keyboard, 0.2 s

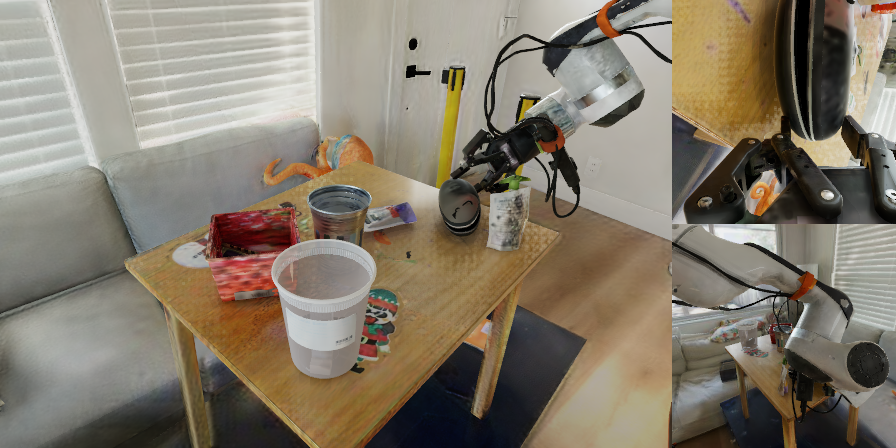R 256 383 784, -78 61 -13, -62 -79 0, 51. Camera 435, 0 52 85, 100 0 0

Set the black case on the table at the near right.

> x39
